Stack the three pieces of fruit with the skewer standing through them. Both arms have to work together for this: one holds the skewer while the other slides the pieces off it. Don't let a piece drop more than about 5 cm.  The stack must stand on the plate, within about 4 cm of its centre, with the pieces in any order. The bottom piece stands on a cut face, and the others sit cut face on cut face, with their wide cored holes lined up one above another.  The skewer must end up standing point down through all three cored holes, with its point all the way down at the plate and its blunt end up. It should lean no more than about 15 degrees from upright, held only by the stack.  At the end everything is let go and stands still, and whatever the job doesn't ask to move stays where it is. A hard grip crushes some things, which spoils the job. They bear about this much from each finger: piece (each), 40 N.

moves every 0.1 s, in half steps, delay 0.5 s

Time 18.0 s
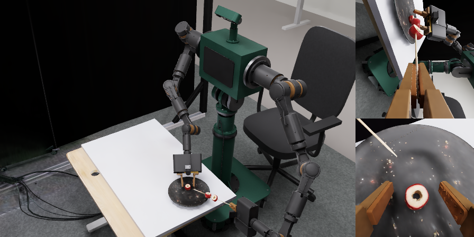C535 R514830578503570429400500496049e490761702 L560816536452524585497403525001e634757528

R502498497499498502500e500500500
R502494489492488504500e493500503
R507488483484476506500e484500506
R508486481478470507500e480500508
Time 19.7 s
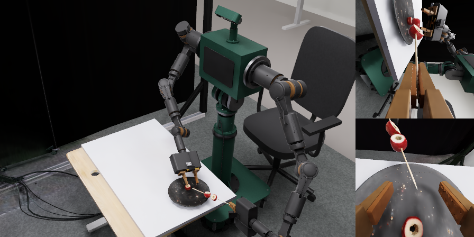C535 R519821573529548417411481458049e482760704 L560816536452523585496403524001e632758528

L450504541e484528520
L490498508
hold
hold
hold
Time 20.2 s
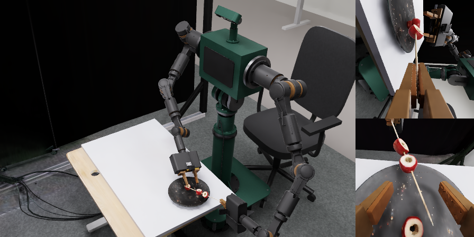C535 R519821573529548417411481458049e482760704 L545819548453523585497403524001e630763531

R502506494500500500495
R505510486500500500495
R505512486500500500493
R507510486500498500494
R506510487
R505508486
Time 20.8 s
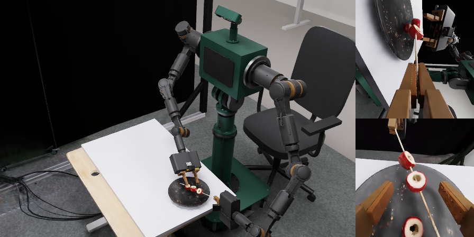C535 R518822572529548417411481458046e483760703 L544819549453523585497403524001e628765533

R504508491500500500495
R503504495499500502495e518506498
R502502497499500502493e511508502
R501502498500500500493
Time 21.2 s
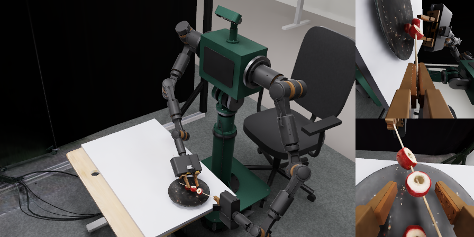C535 R520824570530548418411482457040e488758699 L544819549453523585497403524001e628765533

R500500500502500501493
R500500500500500500493
R497500501500500500495 L507498493
R495502504500500500495 L516496487
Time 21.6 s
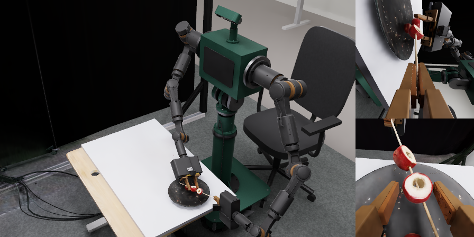C535 R520825568529548417411481458033e492757698 L544819549453523585497403524001e628765533

R494502505500500500506 L518496484
R491502506 L517496482
R494500505 L517496482
R494502505 L518496484
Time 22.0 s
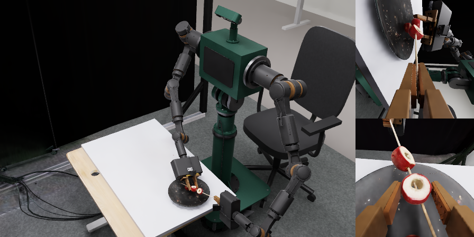C535 R520825568529548417411482458031e492757698 L544819549453522585497403524001e628765533

R491502506 L518496484
R494502505 L518498484
R494502505 L516496484
R491502506 L517496485
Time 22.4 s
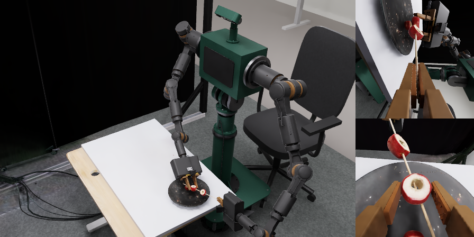C535 R519826569529548418411482458031e490758699 L549818545453522585497403523001e629764532

R491502506 L518496484
R494500505 L516496484
R496500502 L508498491
R496502502 L508498491
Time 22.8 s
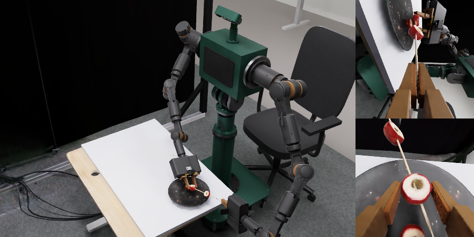C535 R519826570530548418411482457031e488758700 L553818542453522586497403523001e630763531

R495502504 L512498489
R495500504 L512498489
L506498495
R499500502 L505500496
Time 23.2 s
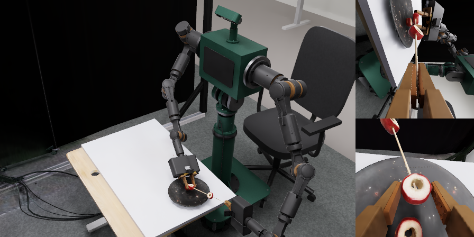C535 R517826571530548418411482457031e486759701 L556817539453522585497403523001e631761530

R496500502 L507498493
R496500502 L508498491
R496500502 L507498493
L503498495
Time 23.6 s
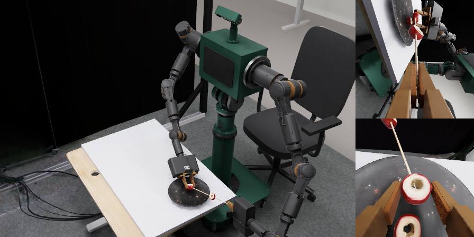C535 R516826572530548418411482457031e485759702 L558816537453522585497403523001e631761530

R500500500508512496500
R501500496517524492500e505498496
R506496495518526491500
R505494496519526493500
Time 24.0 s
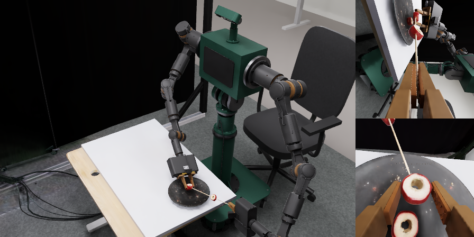C535 R515827572529548418411482458031e485759702 L559816536453522585496403523001e630760530

R505494496519526493500
R508496496517526492500e522472471
R506494495517526492500e529468469
R502494494518524495500
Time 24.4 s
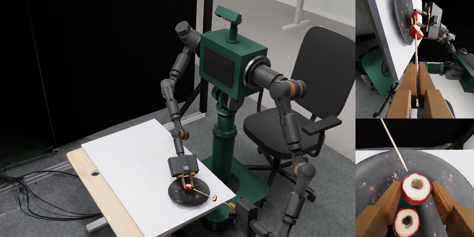C535 R514827572519556419405489470031e486759701 L559816535452522585496403523001e630760529

R505496496509514497500
R502498501
R499502504
R499502504
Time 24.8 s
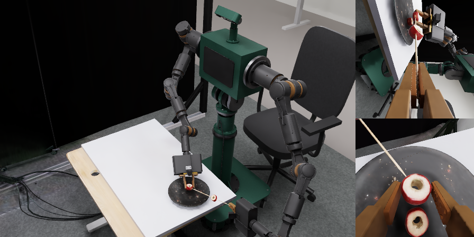C535 R515827572506567426401498490031e491755697 L559816535452522585496403523001e630760529

R499502504
R498504506e500514510
R498502503e503514509
hold
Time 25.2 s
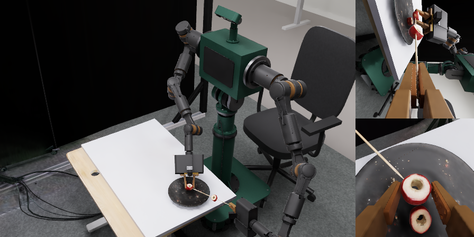C535 R515826572502570429400499496031e494753695 L560816535453522585497403524001e630760529

hold
hold
hold
R498504511 L500500500489502509500
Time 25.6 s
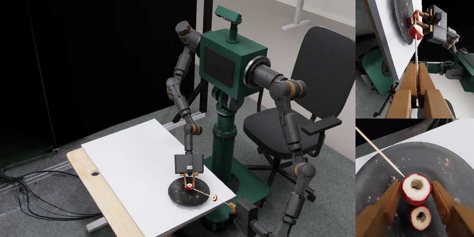C535 R516827573503570429400500496031e493755696 L560816535453522585497403524001e631760529

R497508519 L502500501480504518500
R493510522 L504498501480504518500
R494510520 L503500499480504515500
R497506512 L503500499486502510500
R497506512 L502500501489502509500
R495506514 L502500501487504513500
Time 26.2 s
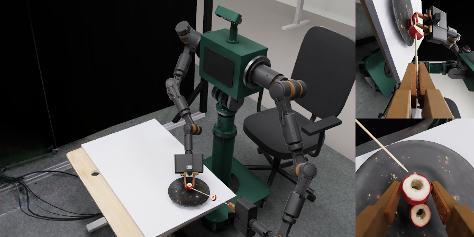C535 R515827575502570429400499496031e492756698 L559815535452525584504405531001e633759529

R495506514 L503500499488502511500
R498504511 L502500501484502513500
R497504508 L502500501479504517500
R498504503 L504500501478506519500
